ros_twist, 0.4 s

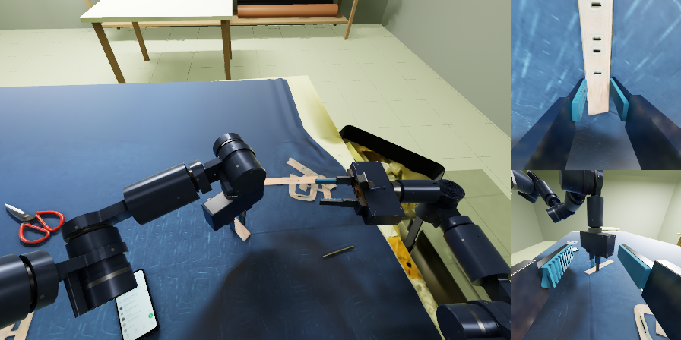R 502 -167 176, 0 100 0, 100 0 0, 55. L 500 49 14, -1 0 -100, 65 -76 0, 29. Base. Head 0 49. Camera 151 0 652, 66 0 -75, 0 -100 1

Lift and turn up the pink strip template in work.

right_twist: {linear: {x: 0.000, y: 0.000, z: 0.000}, angular: {x: 0.00, y: 0.00, z: 0.00}}
right_gripper: {position: 0.055}
left_twist: {linear: {x: 0.006, y: -0.002, z: 0.044}, angular: {x: -0.26, y: -0.05, z: -0.48}}
left_gripper: {position: 0.018}
cmd_vel: {linear: {x: 0.000, y: 0.000}, angular: {z: -0.002}}
head: {pan: 0.00, tilt: 0.00}
